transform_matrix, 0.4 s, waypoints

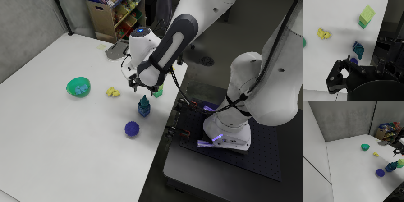R 410 -35 210, 0 0 -100, -100 -7 0, 87. Camera 216 395 838, 18 -52 -83, -94 -34 1
matrix: 0.073 -0.997 -0.001 0.410 -0.997 -0.073 -0.001 -0.035 0.001 0.001 -1.000 0.210; gripper: 0.087

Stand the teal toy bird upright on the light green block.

matrix: 0.142 -0.990 -0.006 0.411 -0.990 -0.142 0.003 -0.033 -0.004 0.005 -1.000 0.127
